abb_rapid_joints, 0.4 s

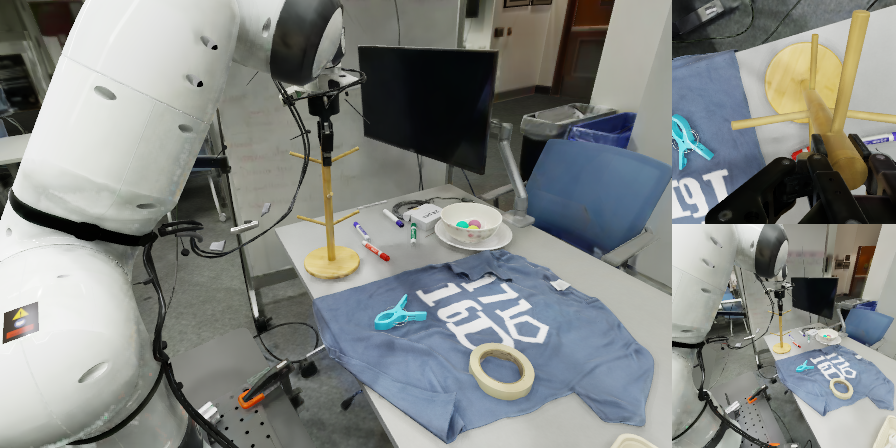R joints 2 37 50 -86 -27 107 80, 521 439 321, -4 0 -100, 42 91 -1, 24. Camera 87 -339 619, 44 76 -48, 84 -53 -7
MoveAbsJ [1.8,36.9,49.9,-85.5,-26.6,107.5,79.7], vmax, fine, tool0;
g_MoveTo 24.0;

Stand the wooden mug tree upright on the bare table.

MoveAbsJ [1.6,36.2,49.3,-87.7,-27.6,110.3,81.3], vmax, fine, tool0;
g_MoveTo 0.0;
